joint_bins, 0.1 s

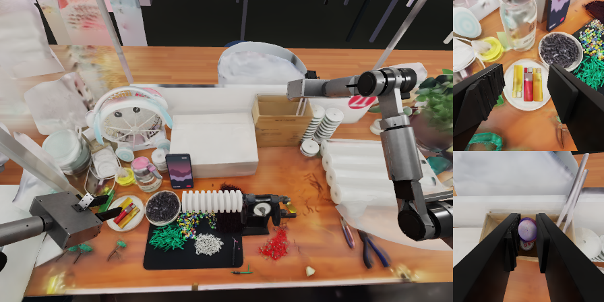R joints 164 -84 -71 -48 3 73 6, 742 -211 261, 71 15 -69, 10 -99 -11, 16. L joints 78 90 -98 -114 -28 82 14, 431 361 103, 51 -41 -76, -63 -78 0, 51. Camera 186 50 749, 56 -5 -83, -3 -100 3

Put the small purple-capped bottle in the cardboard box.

128 128 133 145 127 113 125 8 128 128 128 128 128 128 128 178
